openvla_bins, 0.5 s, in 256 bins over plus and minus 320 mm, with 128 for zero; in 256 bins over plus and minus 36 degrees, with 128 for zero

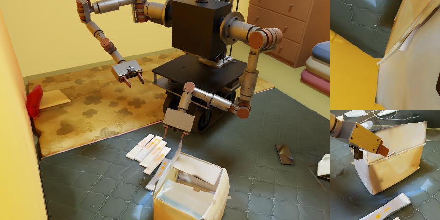R -155 -145 1492, 53 71 -47, -83 32 -46, 72. L 36 148 1404, -32 94 -14, 95 32 -3, 72. Camera 1210, 0 -83 -56

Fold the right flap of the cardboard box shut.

128 128 128 128 128 128 255 137 132 124 132 129 126 255
